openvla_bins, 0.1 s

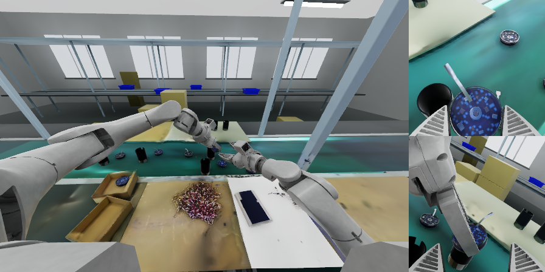R 120 76 653, -42 -15 90, 75 -62 24, 82. L 71 72 729, 43 41 80, 75 33 -57, 64. Base. Camera 573, 0 -87 -50

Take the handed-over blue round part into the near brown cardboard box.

130 126 127 128 128 130 178 125 126 125 130 128 127 52 128 128 128
